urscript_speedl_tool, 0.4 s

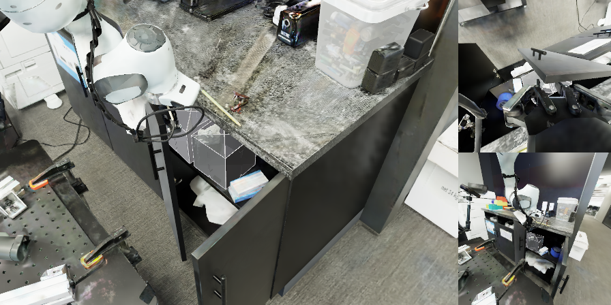R -155 707 767, -1 94 33, -40 -31 86, 44. Camera 1028, 0 73 68, 100 0 0

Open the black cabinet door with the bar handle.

speedl(in_tool([0.115, 0.007, -0.012, -0.09, -0.03, 0.39]), a=5)
rq_move(127)
